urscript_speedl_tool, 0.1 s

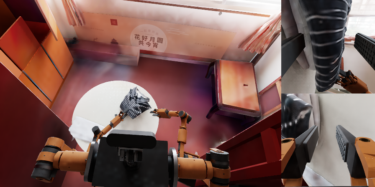R 123 1345 610, -58 73 34, 62 68 -39, 29. L -101 1346 632, 65 15 74, 9 -99 12, 73. Camera 1421, 1 85 52, 100 -1 0

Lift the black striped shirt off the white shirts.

speedl(in_tool([0.000, 0.000, 0.000, 0.00, 0.00, 0.00]), a=5) # right
rq_move(154) # right
speedl(in_tool([-0.009, 0.031, 0.029, -0.05, -0.03, -0.02]), a=5) # left
rq_move(102) # left
